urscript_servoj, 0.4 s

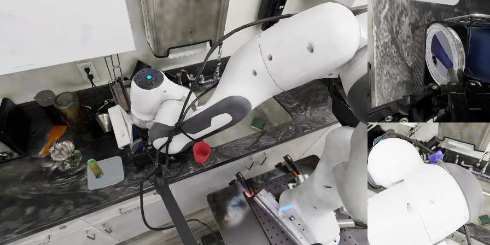R joints 58 13 -7 -122 -6 149 142, 398 490 191, 21 15 -97, 97 4 22, 6. Camera -45 490 810, 59 -22 -78, -35 -94 0
servoj([1.0210, 0.2197, -0.1196, -2.1371, -0.0993, 2.6045, 2.4820])
rq_move(239)

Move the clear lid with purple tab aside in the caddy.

servoj([1.0181, 0.2434, -0.1157, -2.1624, -0.0936, 2.6616, 2.4853])
rq_move(255)
